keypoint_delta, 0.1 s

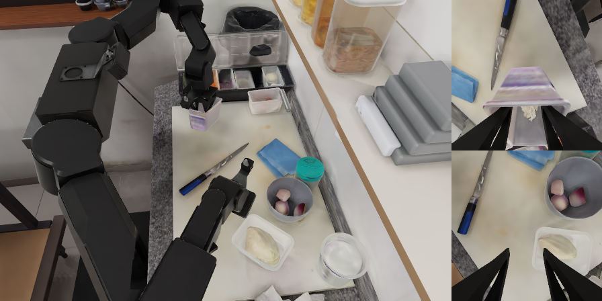R 34 756 449, 19 90 38, 88 1 -47, 50. L -82 742 797, 2 99 -14, -90 8 43, 42. Camera 922, 0 77 64, 100 0 0

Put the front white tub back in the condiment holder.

R500500500496500502504500498 L495501544477500482524494479
